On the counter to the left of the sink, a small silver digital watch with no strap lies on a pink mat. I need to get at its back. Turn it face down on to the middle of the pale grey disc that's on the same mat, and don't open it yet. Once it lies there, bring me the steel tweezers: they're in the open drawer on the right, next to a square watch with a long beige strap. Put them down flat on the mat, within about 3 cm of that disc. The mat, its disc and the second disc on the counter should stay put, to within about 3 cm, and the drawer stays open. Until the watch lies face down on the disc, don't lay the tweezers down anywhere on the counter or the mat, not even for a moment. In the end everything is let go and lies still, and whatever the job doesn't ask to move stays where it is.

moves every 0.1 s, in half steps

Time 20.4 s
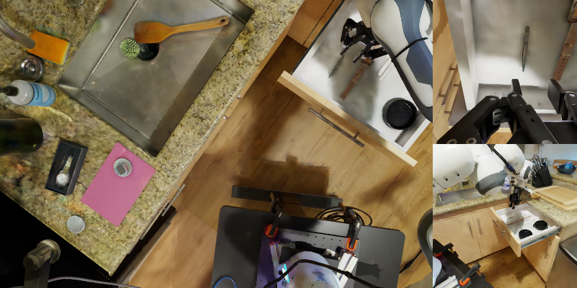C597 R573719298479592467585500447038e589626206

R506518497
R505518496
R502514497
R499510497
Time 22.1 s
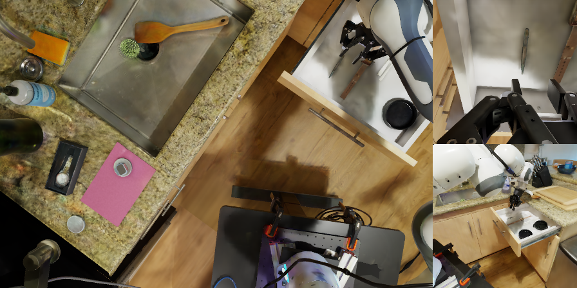C597 R573723298478591465585501448037e589628206

R487570481519500487494
R490582474520502484493
R491580467521502482500
R498566471518502485500
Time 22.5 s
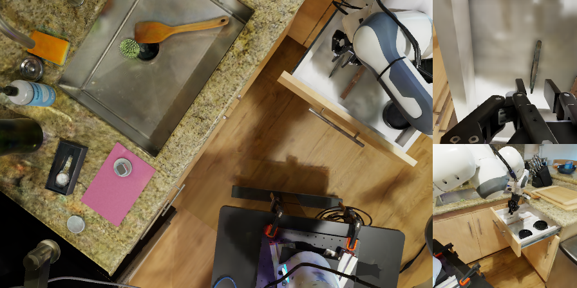C597 R570734297481594473585502448029e594628203

R503552474512502486500
R505536482509502489500
R508526491508502491500
R507520495508502491500
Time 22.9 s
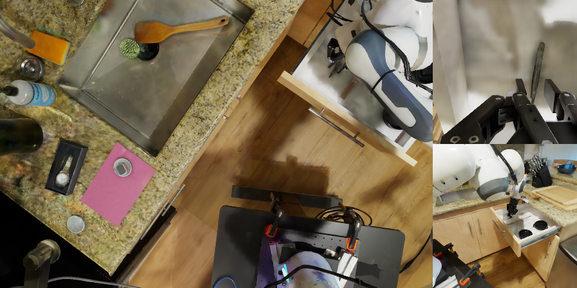C597 R569740294483595475586502449029e596629202

R508516498508504491500
R508514498505504491500
R507512499505504491500
R507510499507502492500
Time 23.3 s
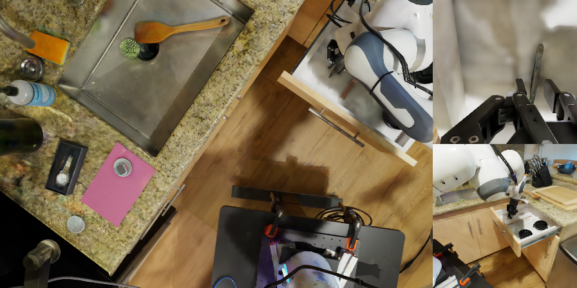C597 R570741294484595475586501448029e596629202

R504508500507502492500
R504508500506502494500
R504506500506502494500
R506506501506502494500
R505504498504502493500
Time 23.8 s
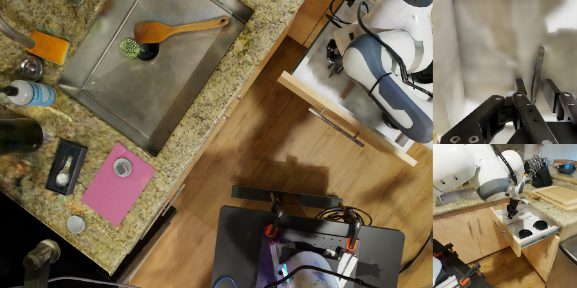C597 R570742294485596477585501448029e596629202

R504502497503502495500
R505502496
R505500496
R504500497
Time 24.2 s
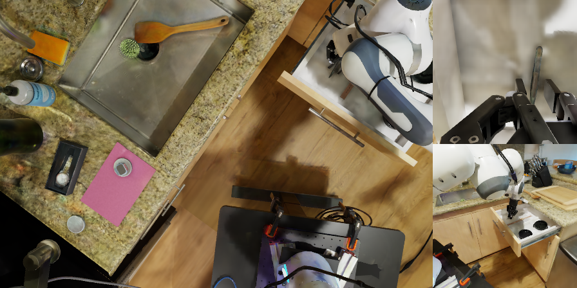C597 R570742294486597478585500447029e597627201

hold
hold
hold
hold
R499500502500500500472
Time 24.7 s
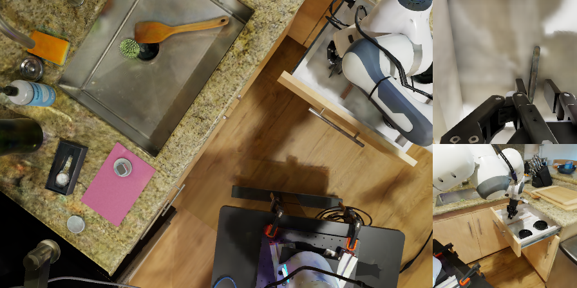C597 R571742294487597478585500447028e597627201

R499500502500500500472
R499500502500500500474
R497502501500500500485
R497502501500500500495
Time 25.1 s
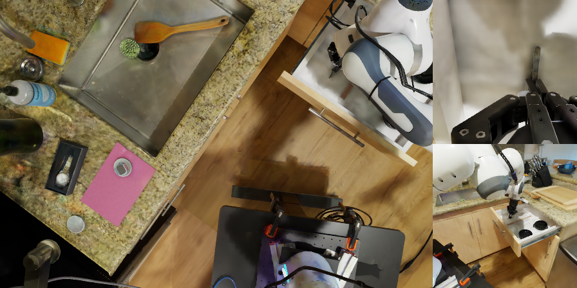C597 R571742294487597478585500447006e597627201

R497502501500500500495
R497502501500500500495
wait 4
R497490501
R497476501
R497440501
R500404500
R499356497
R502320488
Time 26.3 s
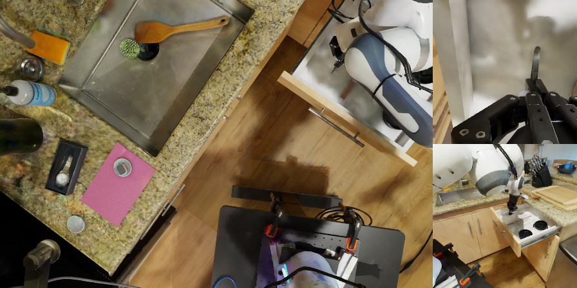C597 R570731297487597480585500447006e596621200

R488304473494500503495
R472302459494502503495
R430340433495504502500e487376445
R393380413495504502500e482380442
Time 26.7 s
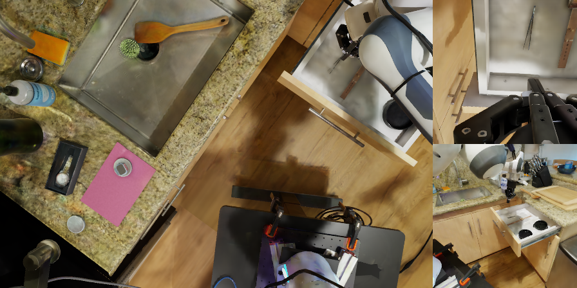C597 R564705294486597480584501446001e596608195

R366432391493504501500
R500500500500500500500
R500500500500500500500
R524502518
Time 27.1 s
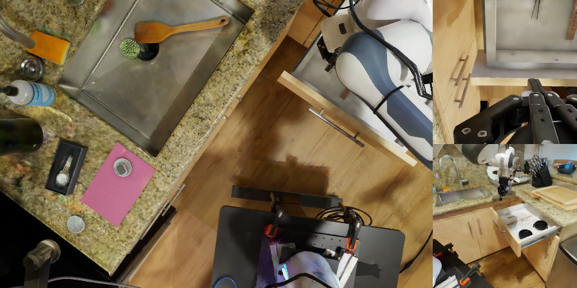C597 R555702287489597478584497445001e593599192

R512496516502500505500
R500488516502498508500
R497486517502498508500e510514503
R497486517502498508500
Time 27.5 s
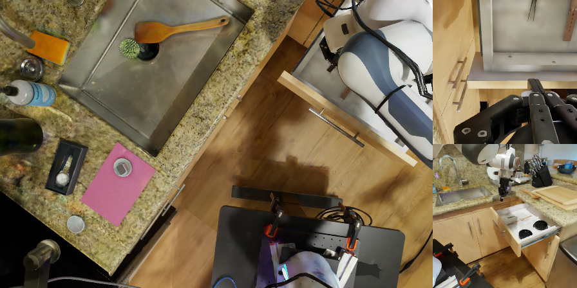C597 R556702287489597478583497445001e593600192

R502496522503498506500
R506508522504498505500
R520542530508500502514
R531570538511502501510
